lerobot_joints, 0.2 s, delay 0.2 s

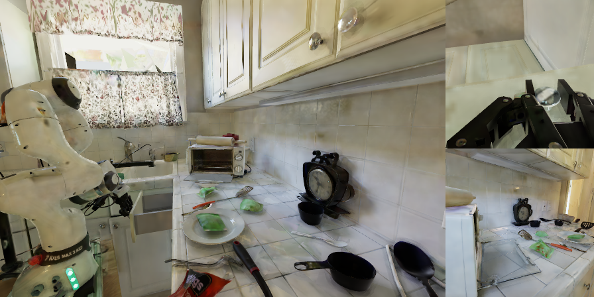R joints -61 -23 129 -166 -1 192 95, 224 331 -139, 33 11 -94, 33 92 22, 31. Camera 130 -728 368, 55 82 -15, 83 -56 -2
{"j1.pos": -61.0, "j2.pos": -22.6, "j3.pos": 128.8, "j4.pos": -165.6, "j5.pos": -1.1, "j6.pos": 192.1, "j7.pos": 95.3, "grip.pos": 36}

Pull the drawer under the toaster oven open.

{"j1.pos": -58.7, "j2.pos": -20.6, "j3.pos": 129.5, "j4.pos": -165.8, "j5.pos": -0.2, "j6.pos": 190.1, "j7.pos": 96.4, "grip.pos": 1}
